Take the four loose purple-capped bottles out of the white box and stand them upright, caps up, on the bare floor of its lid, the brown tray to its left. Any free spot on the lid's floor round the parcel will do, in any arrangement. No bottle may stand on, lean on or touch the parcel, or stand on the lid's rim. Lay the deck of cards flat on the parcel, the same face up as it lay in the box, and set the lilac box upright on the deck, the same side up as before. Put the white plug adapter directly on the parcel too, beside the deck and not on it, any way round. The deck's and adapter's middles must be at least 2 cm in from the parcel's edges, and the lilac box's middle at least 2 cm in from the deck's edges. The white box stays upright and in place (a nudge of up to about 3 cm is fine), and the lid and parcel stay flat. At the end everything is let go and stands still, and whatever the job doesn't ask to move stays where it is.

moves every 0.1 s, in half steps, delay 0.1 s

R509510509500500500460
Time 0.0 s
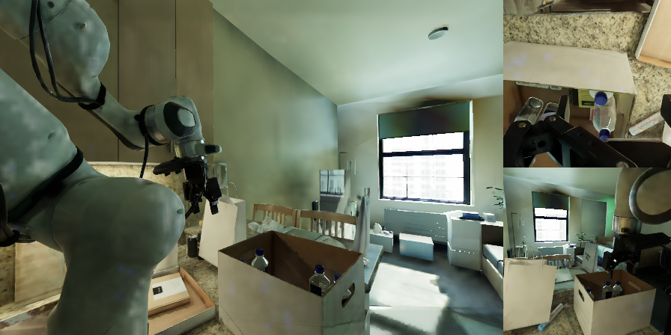C499 R466534401519598506424511564088e420446284

R519522515499502502460
R534536527499506506463
R548548535499512513473
R558552542496522522484
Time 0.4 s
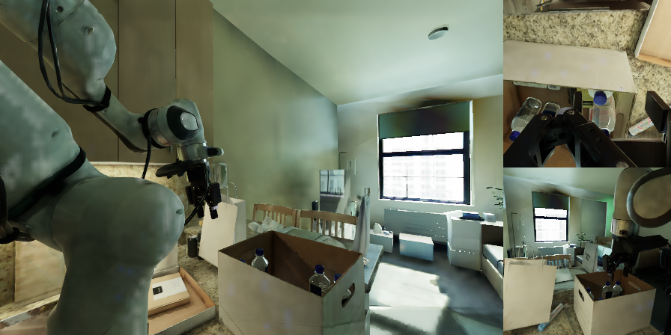C499 R468537403518598507425510565059e421443288

R560554547495530531494
R562552557494534537500
R562552566493538539500
R563554569491538540500
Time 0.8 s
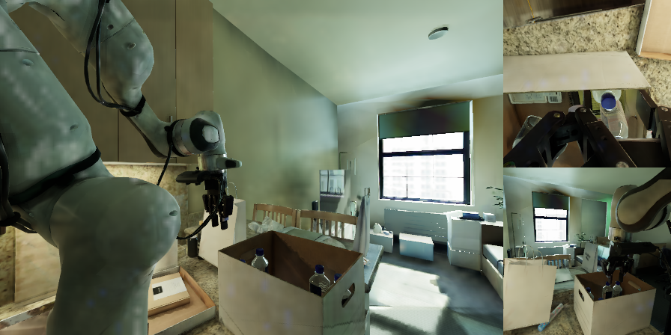C499 R476544408506600503433502575048e428437302

R564558571487540538500
R544542558489530528500
R544542558487530527500
R544540558485532528500
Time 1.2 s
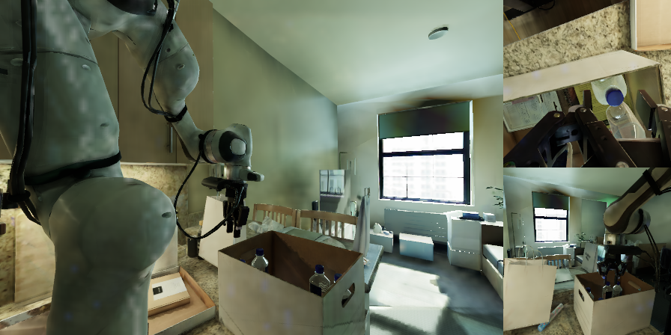C499 R484552414492600500446496584048e440432319

R533526544487526523500
R540526547484526526500
R543526546483528527500
R538520542485526524500
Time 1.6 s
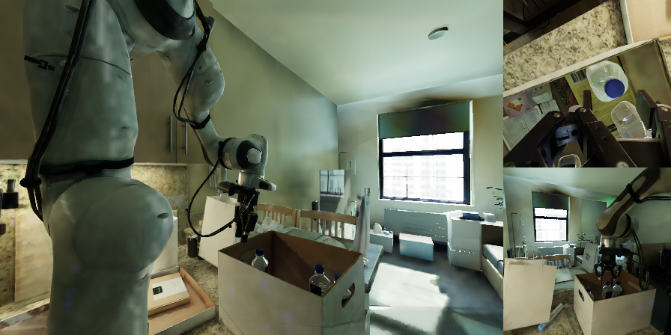C499 R491558421480598495459496591048e453434333

R526528534487520518500
R511532525489514515500
R497532516492512512500
R493526510493510510500
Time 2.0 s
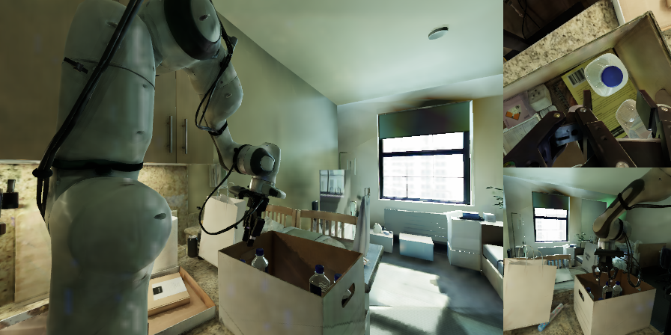C499 R495563425473596493467498594048e461436341

R496518509494508508500
R498514510495508506500
R498512510497506505500
R498512508497506505500
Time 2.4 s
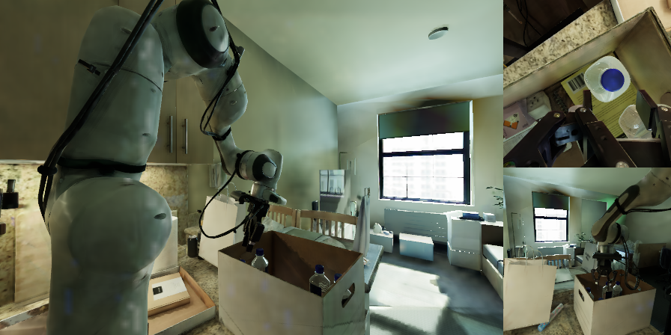C499 R495568425470595491469499595048e464438345

R498514508497506505500
R500510509498506504500
R500506509499506502500
R502502510499506502500
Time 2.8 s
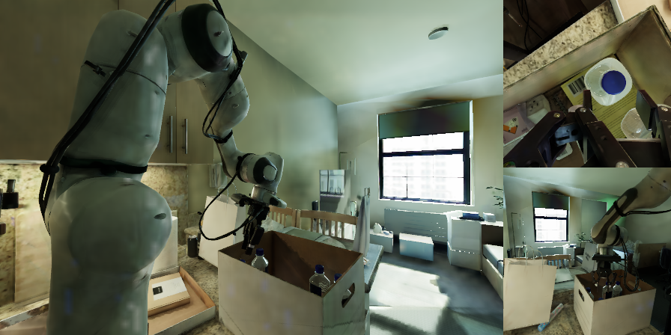C499 R494570425468594490470500595048e466439346

R502498510499506502500
R502496510
R502496510
R501496507
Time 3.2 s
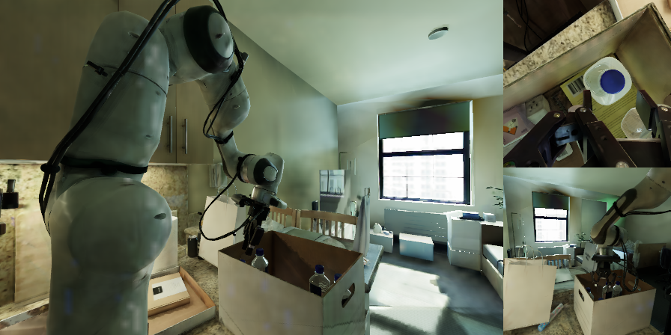C499 R494570426468594490471500596048e466439347

hold
hold
hold
R497498497
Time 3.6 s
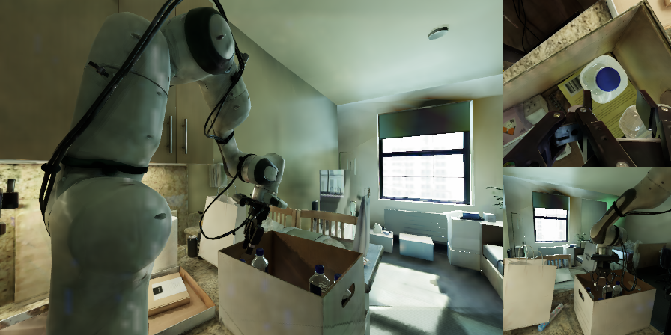C499 R495570427468594491472500596048e466439347

R498498495
R500498496
hold
hold
hold
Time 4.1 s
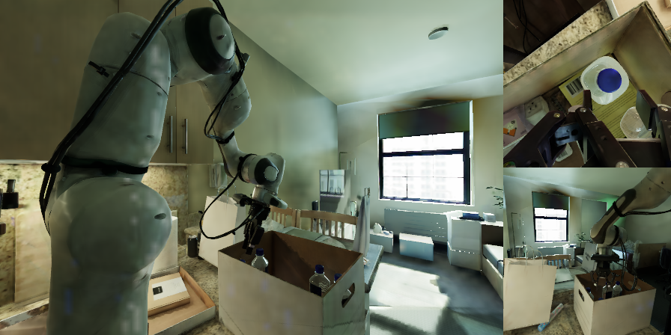C499 R494570426467594490473500596048e467439347

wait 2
R492516498
R486532498
R476556495
R468576494503498499500
R471572496
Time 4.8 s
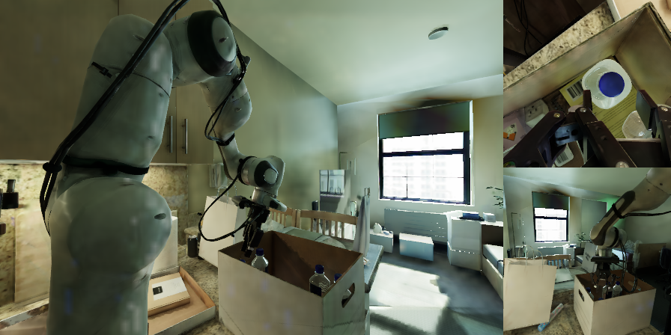C499 R493573426466593489473501596048e468440349

R477560498
R487536500504498495500
R492520503504498495500
R497510503504498495500
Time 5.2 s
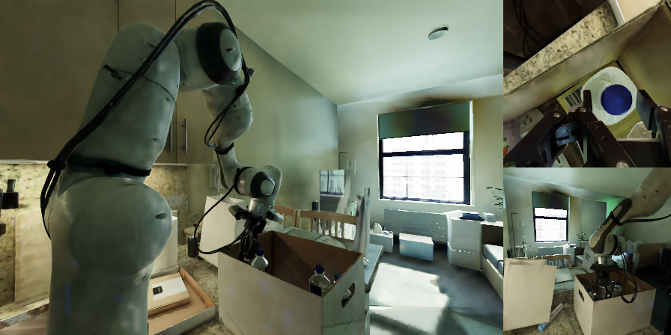C499 R490581425466593489473501596048e470442351

R497506503504498495500
R497506503504498495500
R497506503504498495500
R496506500503498497460
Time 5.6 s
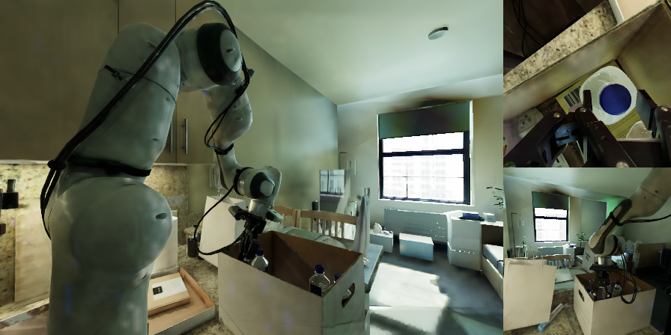C499 R490581425466594489472501596048e470442352

R496504498503498499460
R497500497503498499460
R499498497503500499466
R501496498502500501470
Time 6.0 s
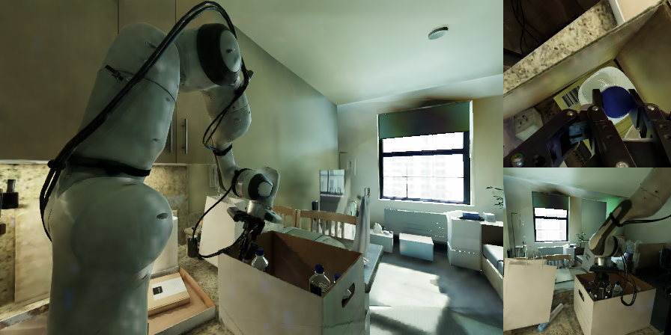C499 R489582426467594490472500596030e469442352

R501496498500500500470
R501498498500500500470
R501498498
R501498498
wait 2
R504482502
R505468504498498499490
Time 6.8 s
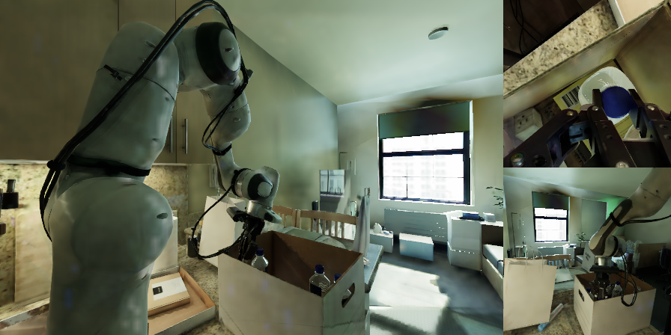C499 R489582425467594491472500596030e469442351

R506448505497496497490
R506430505494494493490
R508410506489488486490
R511396505482482476490
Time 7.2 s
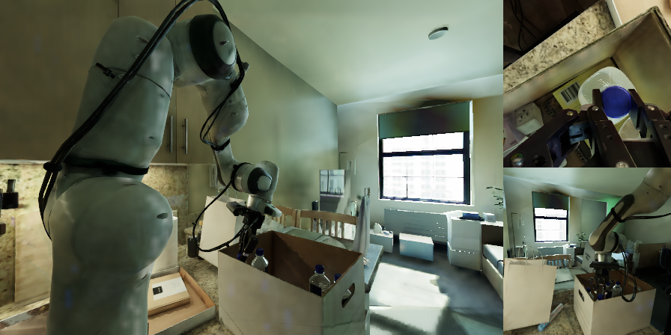C499 R490576426469595491470499595030e466440349

R508392506477478469490
R504392506475476464490
R498398508475476464490
R495404511473474463490
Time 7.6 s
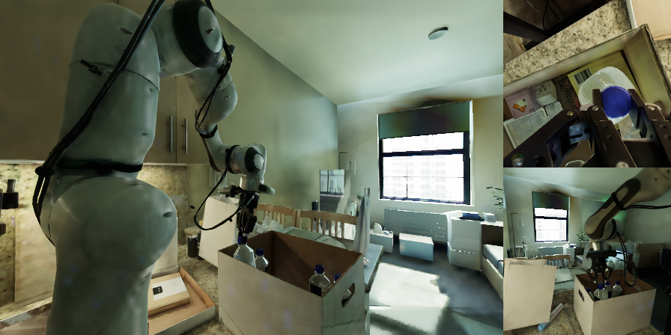C499 R490560427485597480458512590030e460437344

R489404515475474464490
R484404521474472466490
R470400528475470469490
R461396533474468470490
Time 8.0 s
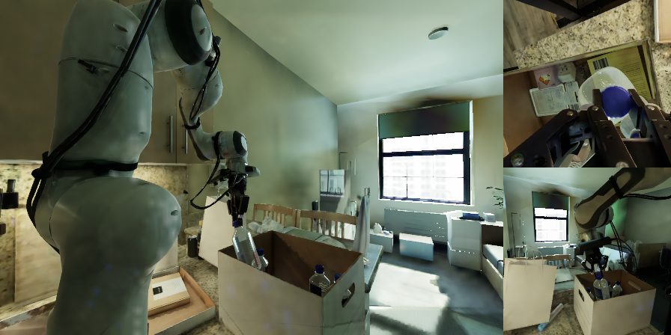C499 R486546429504595469447529580030e455436342

R443396533475466473490
R430398532473464477490
R427414526476468485490
R429432520477470492490
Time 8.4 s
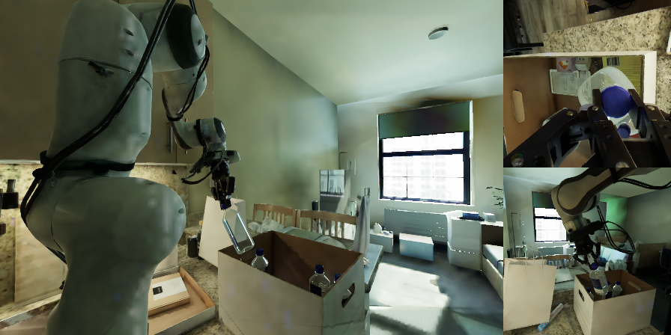C499 R475531431522589461437543564030e451436343

R441450517478474494490
R444466512478474499490
R439478509479472503490
R437484508480472506490
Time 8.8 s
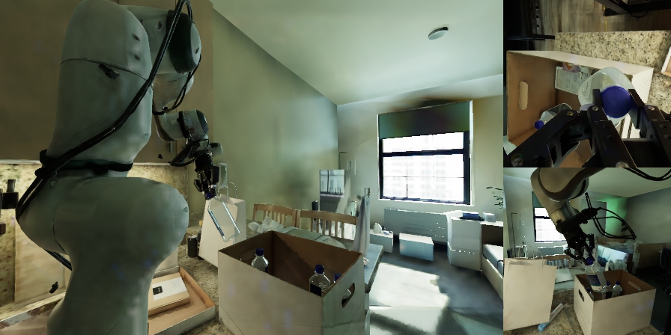C499 R462522431529586457428549550030e448436344

R430496503482472510490
R427506497483472514490
R430512494484476515490
R431524488485476517490
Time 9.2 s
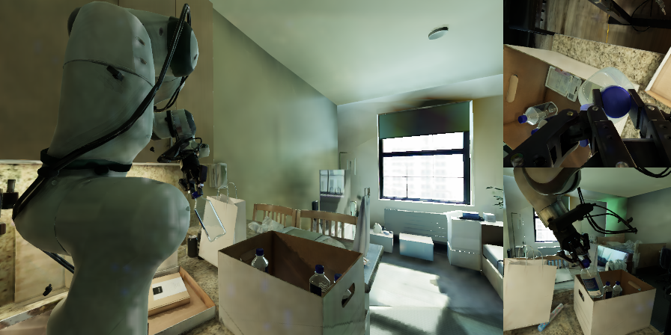C499 R450522429531584456419548534030e446436345

R432536484486476520490
R436542482487478518490
R438554482491476520490
R439562483494476522490
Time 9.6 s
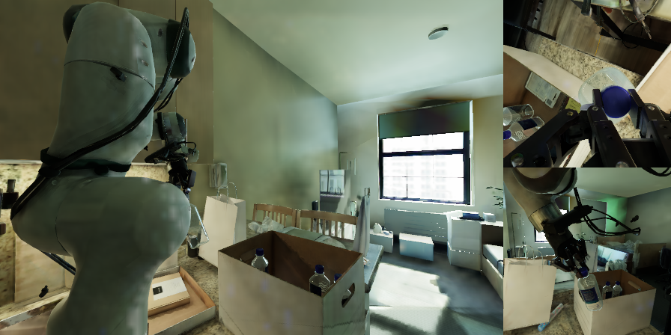C499 R439526425529584454411542521030e445437345

R442562482495476520490
R446564478497476521490
R447564476499476522490
R450562475502478521490
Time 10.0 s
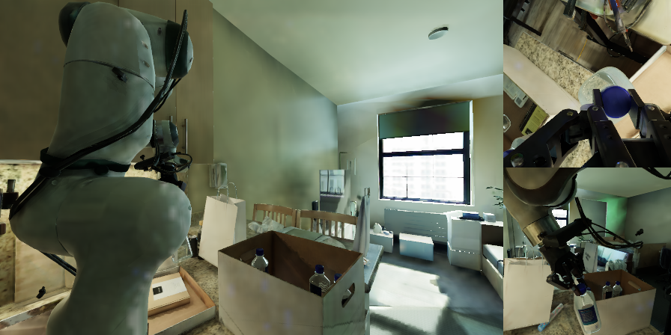C499 R429536422525586455405531508030e444436345

R453562472503476521490
R452564469504476520490
R454560470506476520490
R455562468507476519490
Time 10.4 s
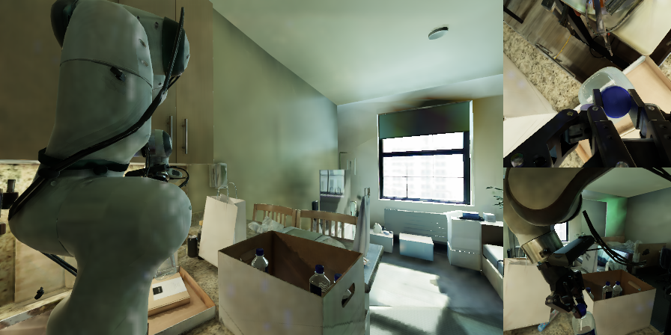C499 R420546417520588457402520496030e442436343

R455564468509476519490
R459562470507476519490
R461566471507478519490
R463568474508480517490
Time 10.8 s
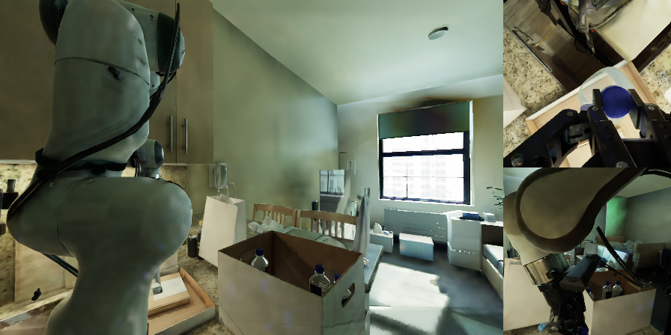C499 R413557412515591461402509484030e441435341

R466566478509482515490
R474548486506486511490
R479542493505490509490
R482538501504492506490
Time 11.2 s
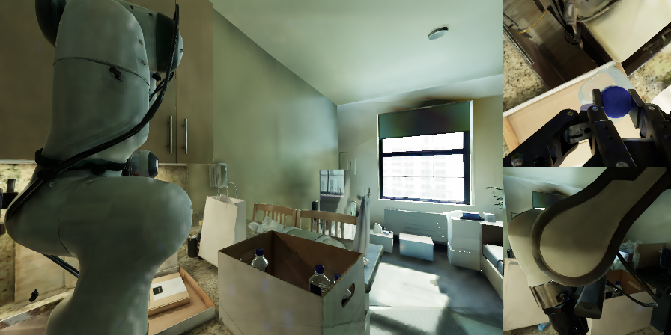C499 R409567407512593465403503476030e440435340

R483538503504494506490
R483536503502494505490
R484532506
R485528509
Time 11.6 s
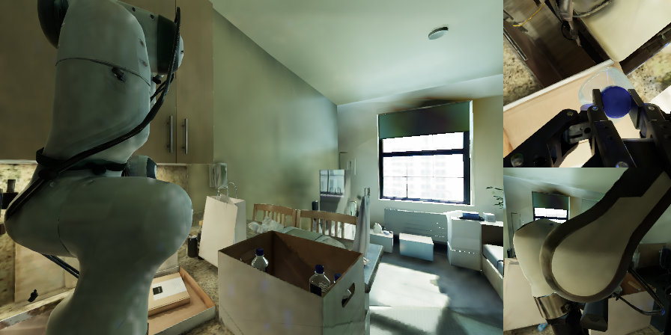C499 R408571406510594467403502474030e440436341

R487526509
R487524509
R489524510502496501490
R489522510
